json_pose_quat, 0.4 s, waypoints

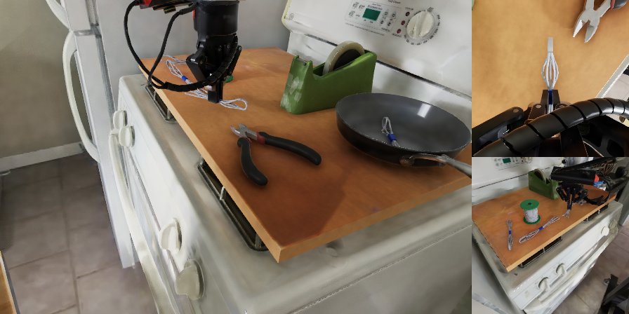R 513 79 98, 0 -2 -100, -96 -27 1, 8. Camera 175 -368 336, 55 62 -56, 77 -64 5
{"arm": {"position": [0.513, 0.079, 0.098], "rotation": [0.007, 0.798, -0.603, 0.003], "gripper": 0.008}}

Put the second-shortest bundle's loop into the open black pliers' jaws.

{"arm": {"position": [0.510, 0.076, 0.099], "rotation": [0.002, 0.714, -0.700, 0.000], "gripper": 0.000}}
